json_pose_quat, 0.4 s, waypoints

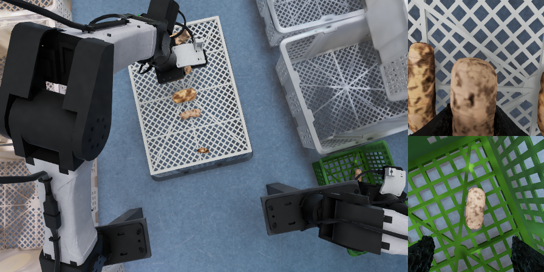R -27 -500 75, 34 -16 -93, -32 -95 4, 63. L 395 14 179, 4 -18 -98, -100 -7 -3, 31. Camera 143 -17 862, 9 -2 -100, -17 -98 1
{"right": {"position": [-0.027, -0.500, 0.075], "rotation": [0.051, 0.969, -0.155, 0.184], "gripper": 0.063}, "left": {"position": [0.395, 0.014, 0.179], "rotation": [0.051, 0.727, -0.681, 0.077], "gripper": 0.031}}

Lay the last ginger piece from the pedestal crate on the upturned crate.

{"right": {"position": [-0.027, -0.505, 0.075], "rotation": [0.070, 0.966, -0.154, 0.197], "gripper": 0.064}, "left": {"position": [0.383, 0.005, 0.171], "rotation": [0.074, 0.721, -0.686, 0.064], "gripper": 0.000}}
